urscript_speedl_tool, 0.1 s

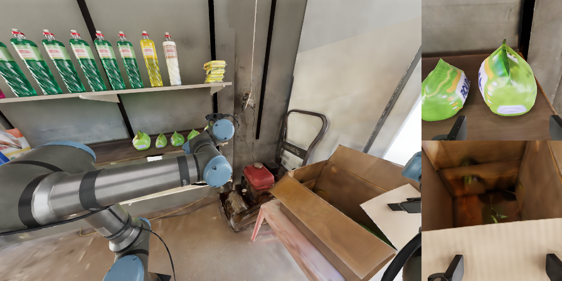R 632 421 273, -10 85 52, 98 0 19, 87. L -7 278 658, -13 41 90, 99 0 14, 87. Camera 761, -3 43 90, 100 7 0

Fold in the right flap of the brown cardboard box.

speedl(in_tool([0.000, 0.000, 0.000, 0.00, 0.00, 0.00]), a=5) # right
rq_move(0) # right
speedl(in_tool([0.000, 0.000, 0.000, 0.00, 0.00, 0.00]), a=5) # left
rq_move(0) # left
